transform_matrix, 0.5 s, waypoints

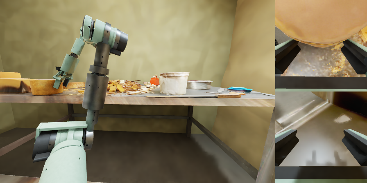R 743 -420 -652, 77 1 -64, -1 -100 -3, 75. L 132 737 37, -37 24 -89, 53 85 1, 74. Base. Head 46 10. Camera 72 29 97, 69 70 -15, 71 -70 0
right matrix: 0.641 -0.010 0.768 0.743 -0.031 -0.999 0.013 -0.420 0.767 -0.033 -0.641 -0.652; gripper: 0.075
left matrix: -0.764 0.525 -0.374 0.132 0.466 0.851 0.243 0.737 0.446 0.011 -0.895 0.037; gripper: 0.074
base: 0.000 0.000 0.000
head: 0.803 0.175

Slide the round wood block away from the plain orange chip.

right matrix: 0.640 -0.011 0.768 0.743 -0.031 -0.999 0.012 -0.420 0.768 -0.032 -0.640 -0.652
left matrix: -0.764 0.526 -0.374 0.112 0.466 0.850 0.244 0.748 0.446 0.012 -0.895 0.037; gripper: 0.075
head: 0.802 0.174
